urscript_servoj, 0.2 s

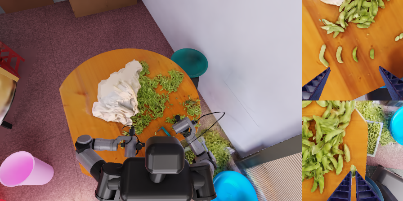R joints -29 -26 20 -103 -14 108 -1, 369 -259 45, 17 -30 -94, -87 -49 0, 10. L joints -52 55 -71 -137 36 90 -3, 274 141 83, 34 0 -94, 0 -100 -1, 103. Camera -81 44 1408, 48 -3 -88, -1 -100 2
servoj([-0.5062, -0.4453, 0.3534, -1.7908, -0.2397, 1.8895, -0.0165]) # right
rq_move(230) # right
servoj([-0.9008, 0.9674, -1.2468, -2.3910, 0.6270, 1.5715, -0.0558]) # left
rq_move(1) # left

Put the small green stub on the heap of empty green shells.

servoj([-0.6039, -0.4299, 0.3413, -1.7049, -0.2561, 1.9018, -0.0310]) # right
rq_move(236) # right
rq_move(0) # left
